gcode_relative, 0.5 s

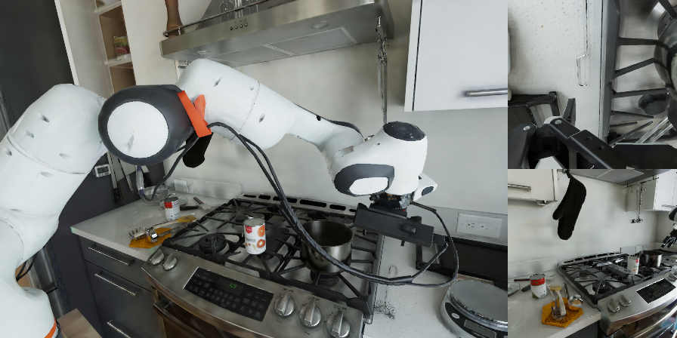R 672 -440 180, 43 14 -89, -10 99 11, 89. Camera -3 -559 546, 75 61 -24, 62 -78 -7

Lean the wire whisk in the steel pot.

G91 G1 X10.2 Y-4.8 Z-59.4 A1.6 B1.6 C0.6 S48.6
